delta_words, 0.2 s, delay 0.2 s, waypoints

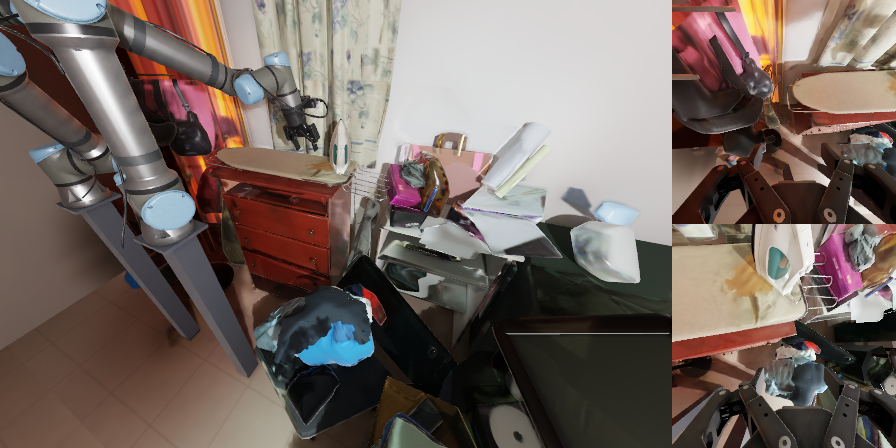R -119 305 910, 24 96 15, 84 -12 -53, 88. L -955 81 1202, 22 89 40, 91 -4 -42, 87. Camera 492, -1 60 80, 100 1 0

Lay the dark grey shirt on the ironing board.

R right 87 down 169 near 137 tipnear 6 cw 5 tipleft 5
